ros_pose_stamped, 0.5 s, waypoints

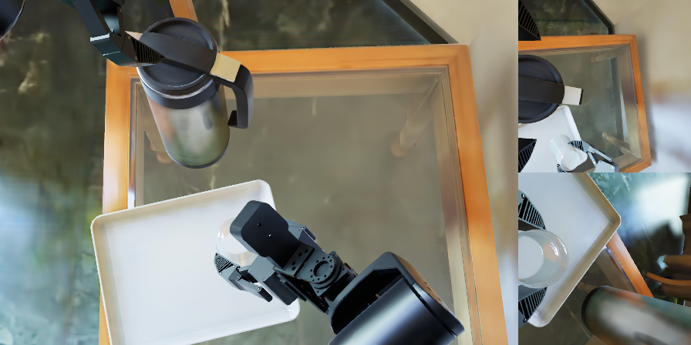R 345 25 125, 42 52 -74, 77 -63 -1, 56. L 546 76 365, -13 -54 -83, -97 23 0, 94. Camera 145 8 1096, 29 -2 -96, -7 -100 0
right_pose: {position: {x: 0.3453, y: 0.0248, z: 0.1252}, orientation: {x: -0.844, y: -0.398, z: -0.323, w: 0.157}}
right_gripper: {position: 0.0559}
left_pose: {position: {x: 0.5463, y: 0.0761, z: 0.3654}, orientation: {x: 0.592, y: -0.751, z: 0.180, w: 0.231}}
left_gripper: {position: 0.0944}

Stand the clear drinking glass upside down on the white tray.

right_pose: {position: {x: 0.3460, y: 0.0227, z: 0.0887}, orientation: {x: -0.844, y: -0.400, z: -0.323, w: 0.153}}
right_gripper: {position: 0.0152}
left_pose: {position: {x: 0.5463, y: 0.0760, z: 0.3654}, orientation: {x: 0.592, y: -0.751, z: 0.180, w: 0.231}}
